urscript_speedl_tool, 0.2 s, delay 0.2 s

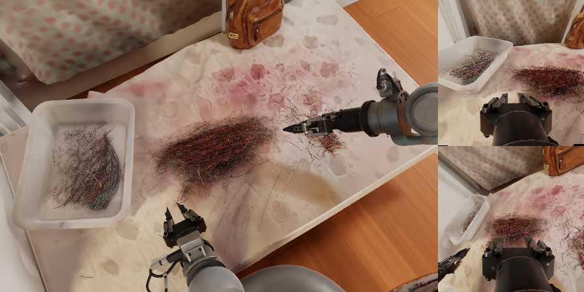R 173 742 417, -69 68 26, 69 51 51, 47. L -109 841 256, -36 60 71, 89 -1 45, 23. Camera 934, 0 90 44, 100 0 0

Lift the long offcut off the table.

speedl(in_tool([-0.008, -0.146, 0.173, 0.10, -0.12, 0.40]), a=5) # right
rq_move(184) # right
speedl(in_tool([-0.070, 0.011, 0.030, 0.14, 0.06, -0.07]), a=5) # left
rq_move(202) # left
